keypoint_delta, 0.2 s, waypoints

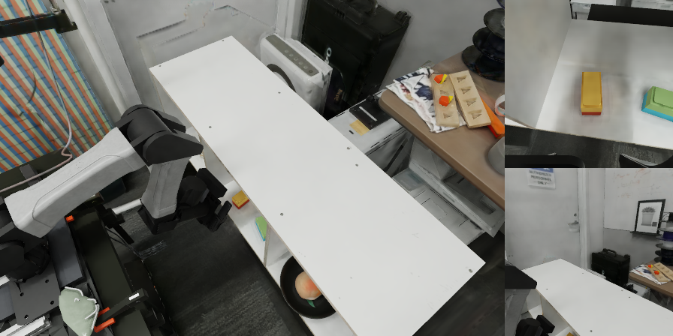R -109 844 407, 55 66 51, 67 1 -74, 73. Camera 897, 0 83 56, 100 0 0

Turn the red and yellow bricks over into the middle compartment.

R504489501500496505506495499
